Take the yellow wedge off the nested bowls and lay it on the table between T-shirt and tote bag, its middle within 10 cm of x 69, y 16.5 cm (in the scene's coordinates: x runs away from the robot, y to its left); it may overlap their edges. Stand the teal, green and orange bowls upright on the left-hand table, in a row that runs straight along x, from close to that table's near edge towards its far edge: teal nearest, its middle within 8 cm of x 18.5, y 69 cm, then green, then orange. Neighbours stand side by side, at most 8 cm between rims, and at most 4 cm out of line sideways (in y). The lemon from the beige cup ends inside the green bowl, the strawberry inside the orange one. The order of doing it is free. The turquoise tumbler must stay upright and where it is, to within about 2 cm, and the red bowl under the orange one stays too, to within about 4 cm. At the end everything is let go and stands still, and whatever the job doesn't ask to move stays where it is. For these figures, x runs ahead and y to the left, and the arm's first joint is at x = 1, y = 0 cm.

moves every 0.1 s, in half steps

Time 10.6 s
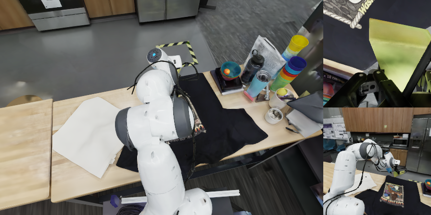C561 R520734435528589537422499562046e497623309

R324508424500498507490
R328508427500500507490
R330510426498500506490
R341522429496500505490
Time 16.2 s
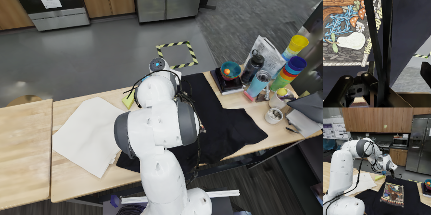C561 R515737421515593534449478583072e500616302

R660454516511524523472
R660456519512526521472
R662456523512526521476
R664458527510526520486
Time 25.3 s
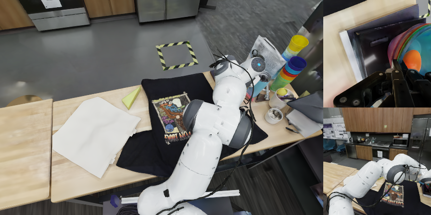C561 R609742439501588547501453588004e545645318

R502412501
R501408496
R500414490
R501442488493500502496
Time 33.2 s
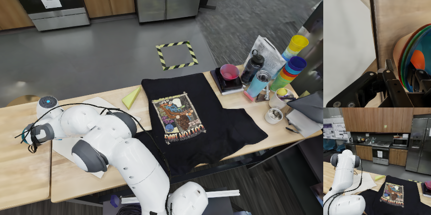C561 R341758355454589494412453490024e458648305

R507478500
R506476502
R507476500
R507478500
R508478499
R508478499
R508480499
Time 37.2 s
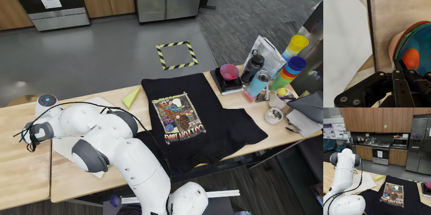C561 R341753356453588495413452490003e460644305

R506380479500494497498
R514392424498480496498
R524418371496468495498
R535466332496460495498
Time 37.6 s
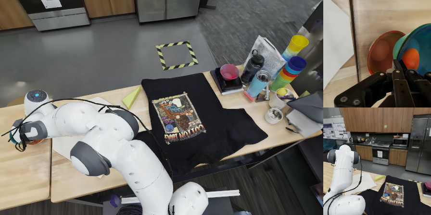C561 R338739351452587492414451483003e462638302

R544504316499454494498
R547554356500464493498
R546586402502474494498
R539596454502488497498
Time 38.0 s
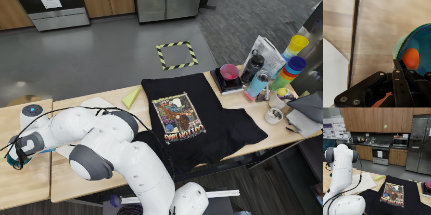C561 R340744327457588481418453467003e463633298

R528594483503494500498
R515574496
R510554503
R506528505
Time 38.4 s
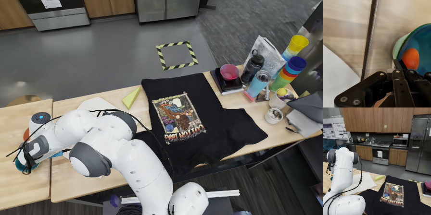C561 R343757324458588480419453465003e461638301

R505508506
R505504504
R505504504
R505504504
R505504504
R505504504
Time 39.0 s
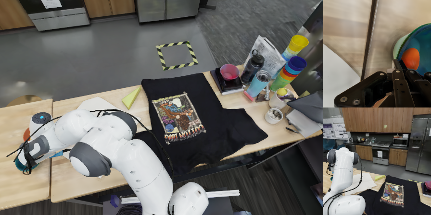C561 R343757324457588480419453465003e461638301

R506504502
R506504502
R507504500
R504504501501500498520
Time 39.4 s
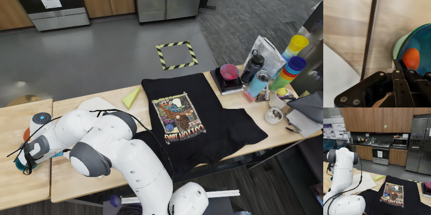C561 R342757324457588481419453465004e461638301

R502502501501500498520
R500502500501500498517
R499500502501500498507
R500488503
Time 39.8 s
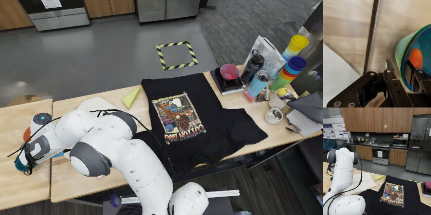C561 R343758324457588481419453465023e461639301

R502478504
R502478504
R502478504
R502478501
R500478500
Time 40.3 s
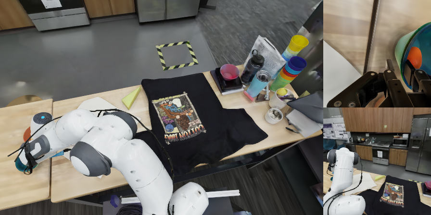C561 R343757325457588481419453465022e461638301

R501482498
R504488495
R505496494
R506500492
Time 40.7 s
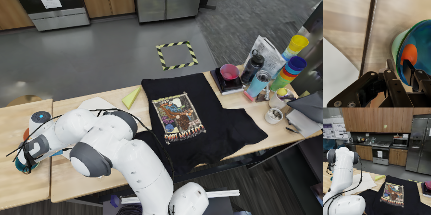C561 R342755326457588482419453464022e462637301

R505502494
R504502495
hold
hold
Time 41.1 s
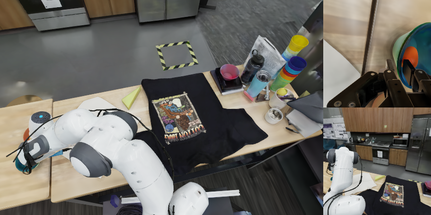C561 R343755325458589481419454465022e462637301

hold
R499500502500500500478
R499500502500500500478
R499500502500500500482
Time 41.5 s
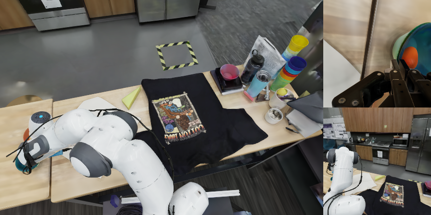C561 R343755325458589481419454465005e462637301

R499500502500500500492
hold
hold
R499476502
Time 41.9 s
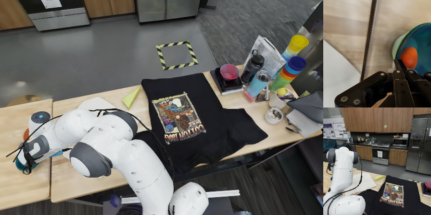C561 R343755325458589481419454465001e462636300

R499450502
R500410490502496501499
R503380480502494501499
R508400426499480502499
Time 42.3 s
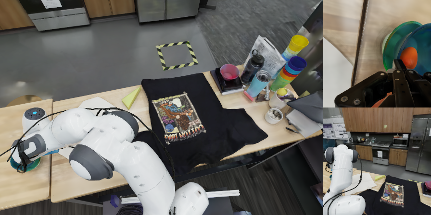C561 R342744324458589481420454462001e464632298

R514430374499468502499
R520478338497460500499
R521510324499454502499
R520556366500462503499
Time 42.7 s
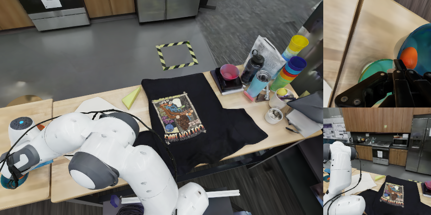C561 R343738304463589473426454451001e466625293

R514588411500472503499
R503598462502484507499
R490602493501492508499
R482584507503496510499
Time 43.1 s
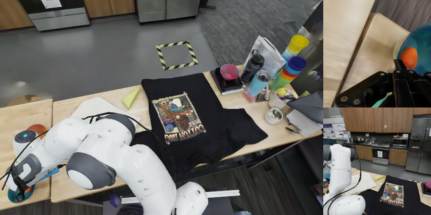C561 R348750291468589469430455444001e464628293

R479566512503498510499
R474538511503498510499
R471518509503498510499
R471506509503498510499
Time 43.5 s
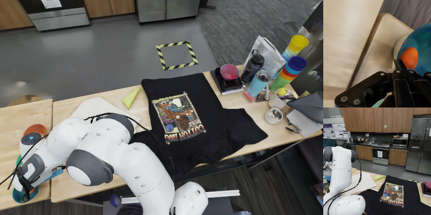C561 R349757291468589468430455444001e462632295

R471506509503498510499
R471506509503498510499
R471506509503498510499
R475508507502498507499
R481508506
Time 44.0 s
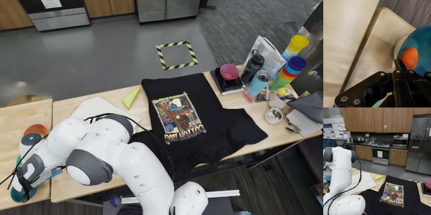C561 R346757292465589469432454443001e461633296

R489506504
R496504502
R502504501
R503504500
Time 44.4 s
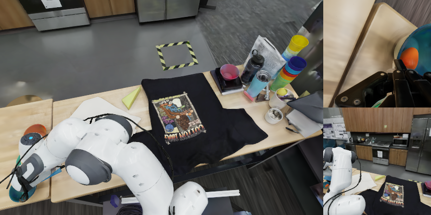C561 R344758293465588469433453442001e460634296

R506504499
R506504499500500500520
R506504499500500500520
R504502498500500500516
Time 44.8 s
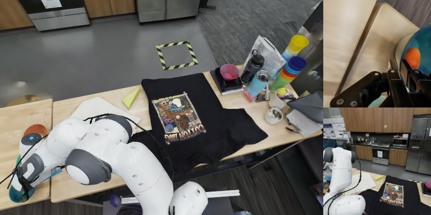C561 R345758293465588469433453442014e460634296

R503498500500500500507
R508472506
R514450511501502498500
R505434506508514486500
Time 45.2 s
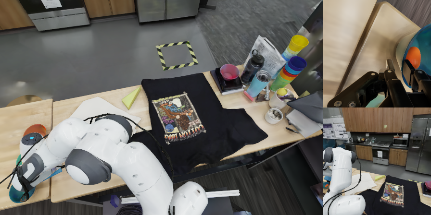C561 R345758293465588470433453442021e460634296

R494424498513526472500
R482432481517536460537
R467440468522540454537
R459450465525542453533
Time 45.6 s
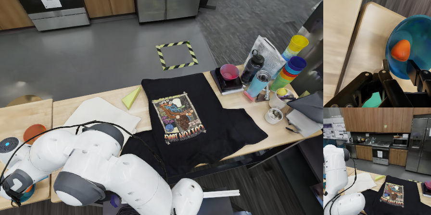C561 R341750291476595482419470450038e456629283

R457464471525544453524
R459474482523544455515
R456482489522544457506
R466496502515532469500
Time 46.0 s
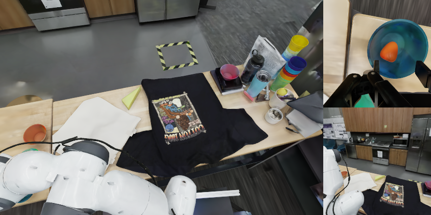C561 R335744285494600496407493464058e449632271

R476508509510522480500
R490516517506514489500
R500514520503510490500
R505508516502506491500
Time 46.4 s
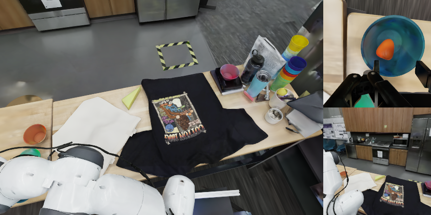C561 R332745285497600499405497469058e445636269

R507502510500506493500
R504500505501504496500
R503500502
hold
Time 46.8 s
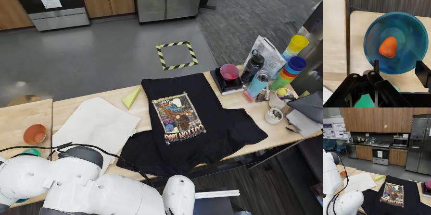C561 R333745287500600500404500471058e444638270

R502502497
R502502497
R502502497
hold
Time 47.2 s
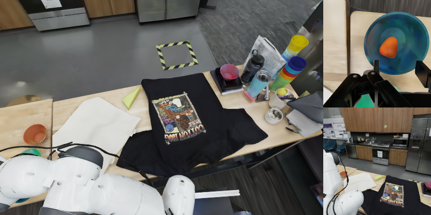C561 R333745287501600500404501472058e444638270

hold
hold
hold
R503512500500516500500
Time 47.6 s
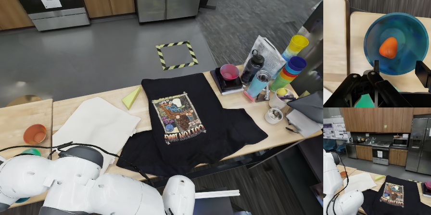C561 R333745287500600500404500472058e444638270

R503524500500534500500
R504536501500548500500
R504544501500556500500
R502546501500558503489
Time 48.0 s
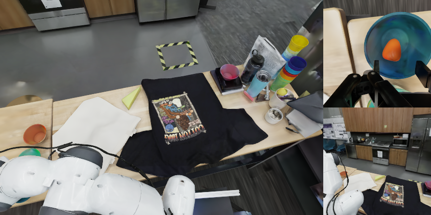C561 R334750287502600500400502494056e443640270

R498546499502560504489
R497550498501560506493
R498556496499560504500
R497556498499544504500
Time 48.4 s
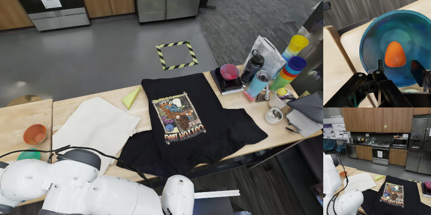C561 R335757287502600500403502522047e441643269

R496556499499528504500
R494550498499516504500
R491546498499510504500
R491530498501506506500
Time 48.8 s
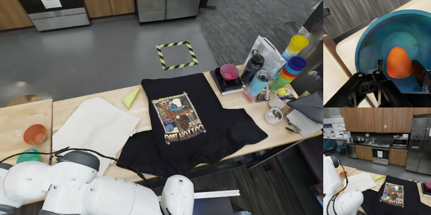C561 R335765287503600500405503530047e439646269

R488516499501504506500
R487504500501504506500
R487498500501504506500
R489498502
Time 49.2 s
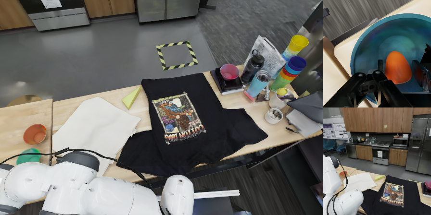C561 R335766287502600500405502531047e439647269

R489498502
R493498500
R496500499
hold
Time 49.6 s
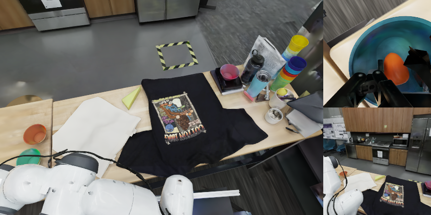C561 R334766287500600500405500532047e439647268

hold
hold
hold
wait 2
R503500500498498499460
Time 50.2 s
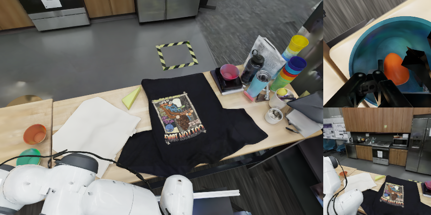C561 R334766287500600500405500532045e439647267

R503500500498498499460
R501500498498498499460
R501500498498498499464
R501500498498498499466
